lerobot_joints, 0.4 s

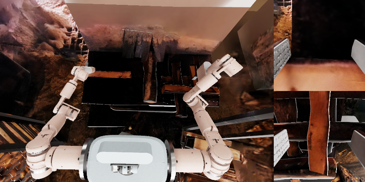R joints -38 91 130 -87 -37 132 40, 480 -453 237, -6 12 -99, -100 -1 6, 81. L joints -125 -82 120 -59 -12 59 -22, 694 407 22, 50 -3 -86, -4 -100 1, 81. Camera 76 -30 1238, 32 0 -95, 2 -100 1
{"right_j1.pos": -37.8, "right_j2.pos": 90.9, "right_j3.pos": 130.4, "right_j4.pos": -87.1, "right_j5.pos": -37.0, "right_j6.pos": 131.9, "right_j7.pos": 39.7, "right_grip.pos": 99, "left_j1.pos": -124.6, "left_j2.pos": -82.4, "left_j3.pos": 119.9, "left_j4.pos": -58.7, "left_j5.pos": -11.8, "left_j6.pos": 58.5, "left_j7.pos": -21.6, "left_grip.pos": 99}

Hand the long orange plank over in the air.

{"right_j1.pos": -38.0, "right_j2.pos": 90.8, "right_j3.pos": 130.4, "right_j4.pos": -87.3, "right_j5.pos": -36.9, "right_j6.pos": 131.8, "right_j7.pos": 39.5, "right_grip.pos": 100, "left_j1.pos": -120.1, "left_j2.pos": -80.9, "left_j3.pos": 119.7, "left_j4.pos": -67.2, "left_j5.pos": -9.9, "left_j6.pos": 62.6, "left_j7.pos": -23.7, "left_grip.pos": 100}
